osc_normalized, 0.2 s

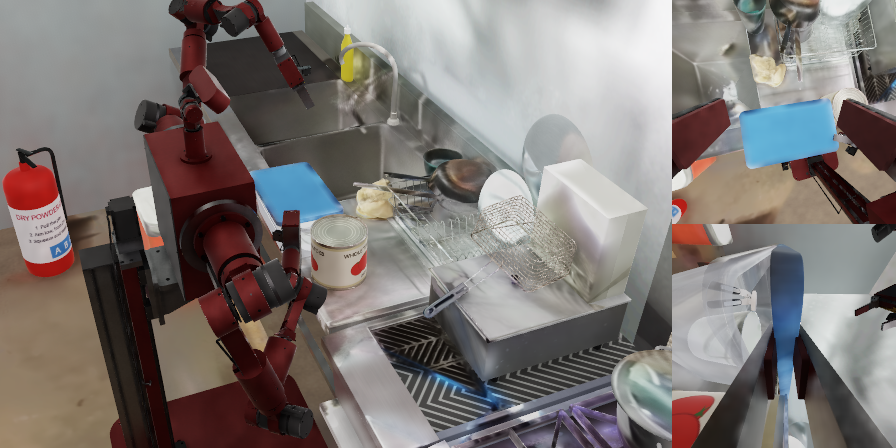R 273 154 145, 38 92 -4, 1 4 100, 11. L 392 363 404, 42 -21 -88, -20 -97 14, 92. Camera -265 -1450 1291, 31 76 -56, 92 -38 0

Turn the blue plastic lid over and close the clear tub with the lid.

[0.003, -0.003, -0.006, -0.007, -0.001, -0.001, 1.00, 0.000, 0.000, 0.000, 0.000, 0.000, 0.000, -1.00]
